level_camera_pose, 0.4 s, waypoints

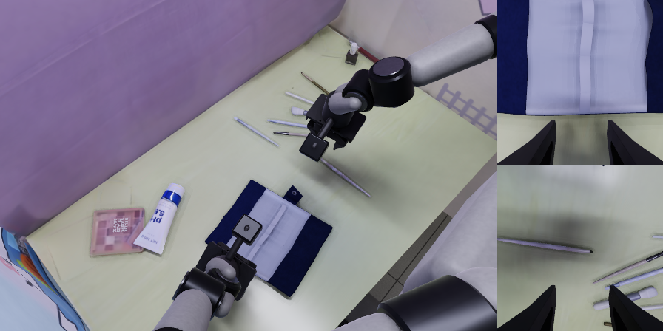R 169 740 499, -2 100 4, -83 -4 56, 39. L -19 834 260, 28 87 42, 83 1 -56, 39. Camera 889, 0 86 51, 100 0 0
R542685375498600504417496556039 L495708315528587542583501444039

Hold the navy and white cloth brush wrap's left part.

R530692384495599512401493513036 L498715318528587541583500444030
